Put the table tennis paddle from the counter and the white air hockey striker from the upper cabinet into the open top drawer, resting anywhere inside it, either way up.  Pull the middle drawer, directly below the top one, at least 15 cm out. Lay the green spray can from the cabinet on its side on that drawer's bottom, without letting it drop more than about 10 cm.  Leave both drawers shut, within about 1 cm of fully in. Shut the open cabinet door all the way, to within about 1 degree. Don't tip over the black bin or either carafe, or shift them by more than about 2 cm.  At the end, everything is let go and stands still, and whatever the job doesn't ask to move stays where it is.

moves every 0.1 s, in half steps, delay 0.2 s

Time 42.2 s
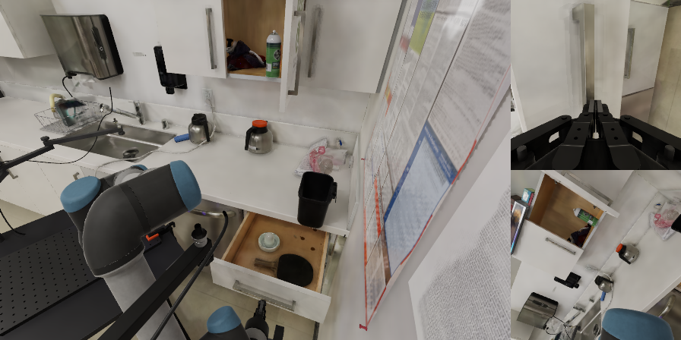C535 R507719358516549586483587453001

R518494551
R518494551
R516494543
R516494543
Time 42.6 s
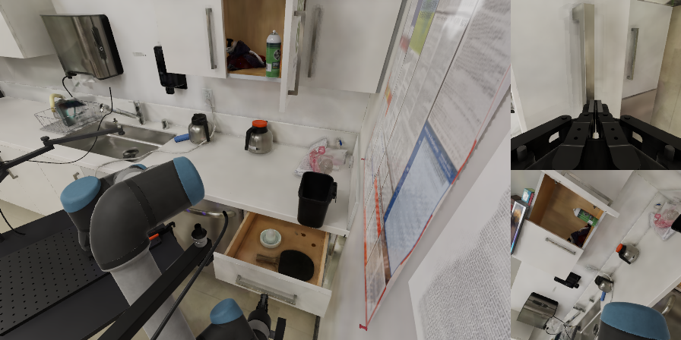C535 R509719363516549586483587453001

R516494543
R516494545
R518494549
R518494549
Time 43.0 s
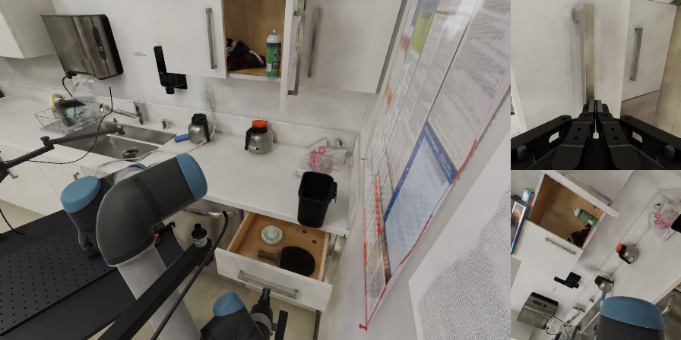C535 R511719368516549586483587453001

R518494551
R518494551
R516494543
R516494543
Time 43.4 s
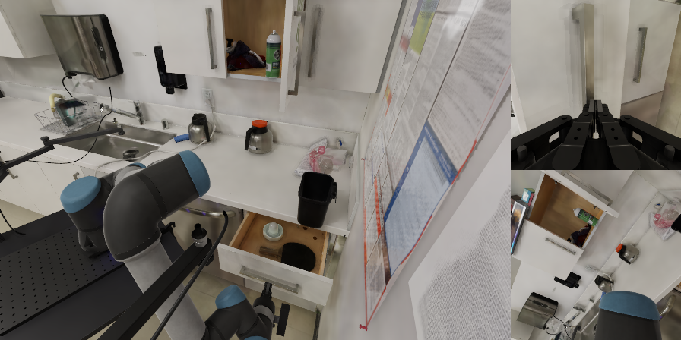C535 R513719374516549586483587453001

R516494543
R516494545
R517494547
R518494549
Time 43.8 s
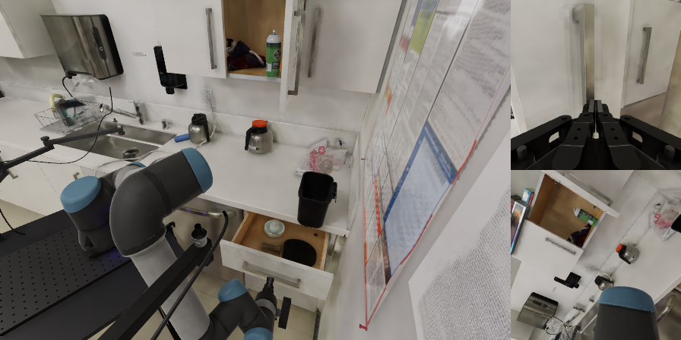C535 R515719379516549586483587453001

R518494551
R518494551
R516494543
R516496543
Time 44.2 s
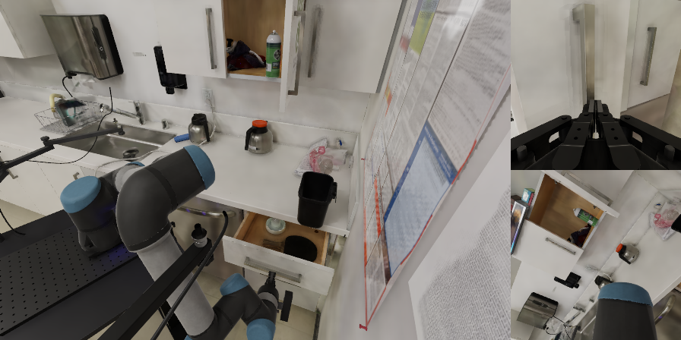C535 R517719384516549585483587453001

R516496543
R515496548
R516498550
R516498551
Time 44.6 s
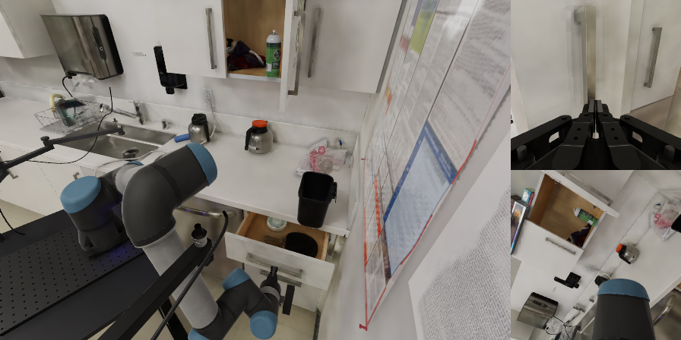C535 R519719389516549585483587453001

R515500552
R515500554
R513500547
R513500547
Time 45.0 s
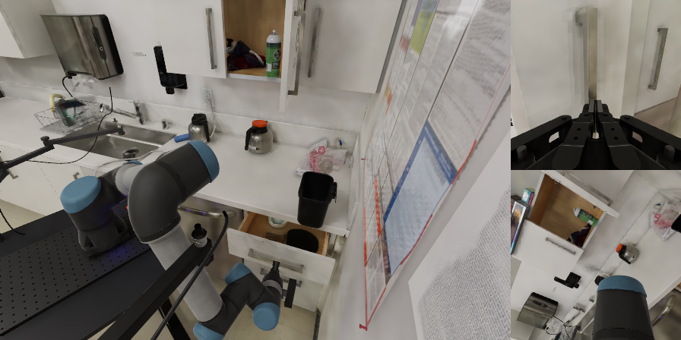C535 R521718394516549585484587453001

R513500547
R513500548
R512502551
R513502553
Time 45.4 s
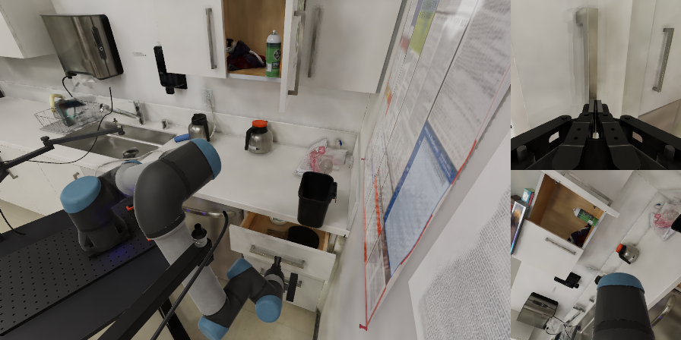C535 R523718399517549585484587453001

R513502553
R513502553
R510502545
R510502545
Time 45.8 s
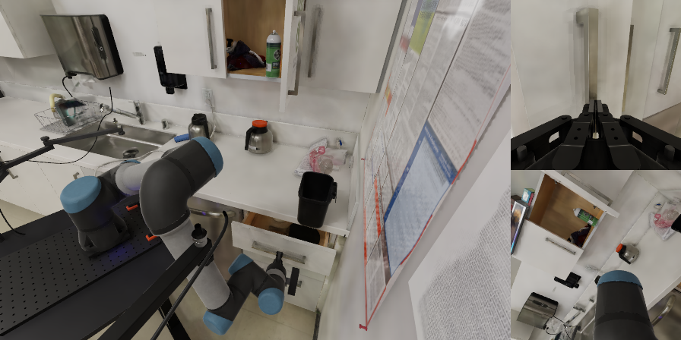C535 R525718404517549585484587453001

R510502545
R513502548
R514502550
R515502552
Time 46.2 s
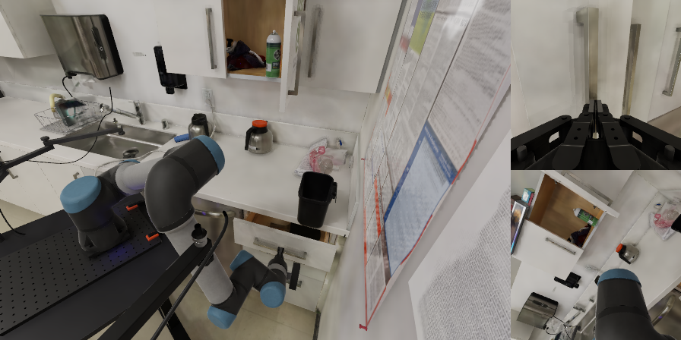C535 R527718409517549585484587453001

R515502552
R514502550
R512502545
R511502543
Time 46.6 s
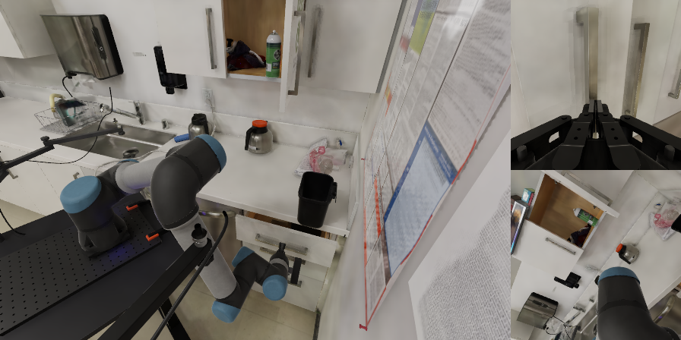C535 R529718415517549585484587453001

R510502539
R509502537
R508502535
R508502533
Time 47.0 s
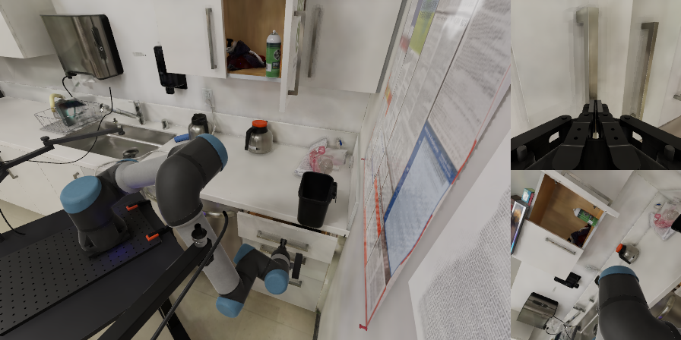C535 R530718419517549585484587453001

R506502530
R506502528
R505502526
R504502524
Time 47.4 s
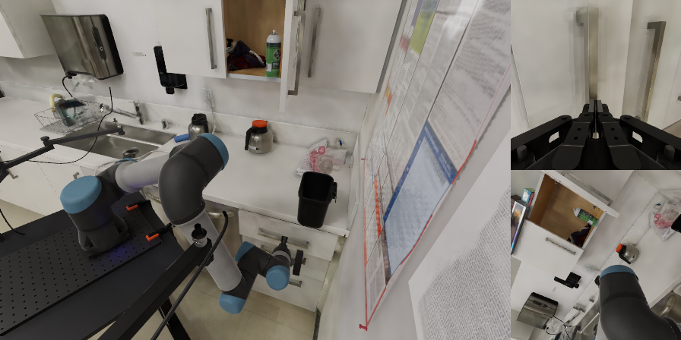C535 R531718423517549585484587453001

R504502522
R503502520
R504502518
R504502516
